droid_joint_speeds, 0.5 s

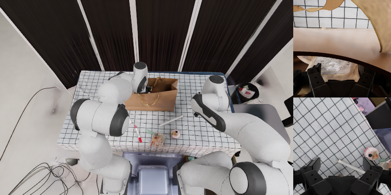R joints 23 -30 -29 -154 -18 123 90, 359 -294 240, -6 -2 -100, -79 61 3, 85. L joints -13 9 -3 -129 2 140 116, 529 102 173, 5 1 -100, -2 100 1, 68. Camera -95 27 1182, 50 3 -86, 4 -100 -1

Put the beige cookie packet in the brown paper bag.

[0.00, 0.00, 0.00, 0.00, 0.00, 0.00, 0.00, 0.00, 0.00, 0.05, 0.00, -0.01, 0.01, 0.06, -0.01, 0.67]
